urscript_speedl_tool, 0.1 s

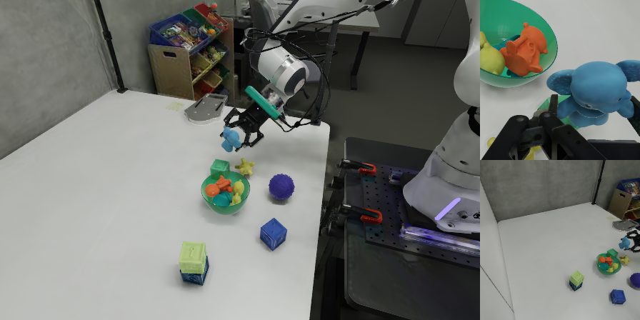R -36 520 692, -70 57 -44, -70 -42 58, 69. Camera 663, 0 65 76, 100 0 0

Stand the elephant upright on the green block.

speedl(in_tool([0.023, 0.025, 0.058, 0.00, 0.10, 0.92]), a=5)
rq_move(168)
